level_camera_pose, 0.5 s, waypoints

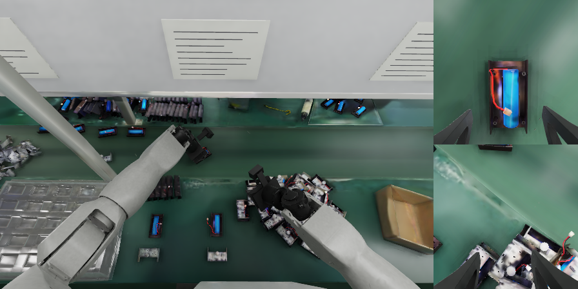R 139 745 245, -41 77 49, 77 0 64, 48. L -72 850 444, 27 94 19, 59 -1 -81, 69. Base. Head 0 60. Camera 878, 1 87 49, 100 -1 0
R535686311459577549577500564048 L482713361527594519559499419069 B500500500 E500500

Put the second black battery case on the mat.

R535686311459577549577500564050 L484720361527594519558500419070
